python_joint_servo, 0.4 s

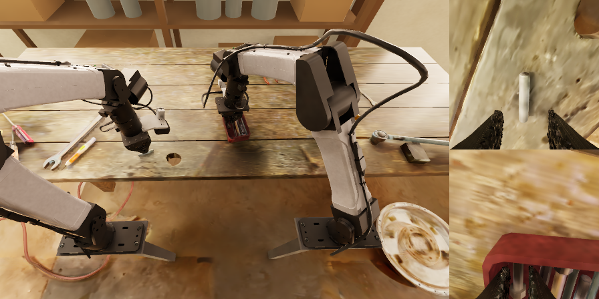R joints 34 134 111 -63 -5 22, 376 -30 23, 0 11 -99, 21 -97 -11, 16. L joints -14 93 57 -54 0 50, 259 246 43, 0 0 -100, -90 -43 0, 35. Camera -83 1 556, 54 -2 -84, -2 -100 1
right.servo_j([0.601, 2.341, 1.943, -1.102, -0.095, 0.389])
right.gripper.move(0.016)
left.servo_j([-0.242, 1.618, 0.995, -0.944, -0.003, 0.872])
left.gripper.move(0.035)

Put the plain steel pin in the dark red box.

right.servo_j([0.600, 2.329, 2.027, -1.200, -0.094, 0.389])
left.servo_j([-0.234, 1.666, 0.927, -0.830, -0.005, 0.888])
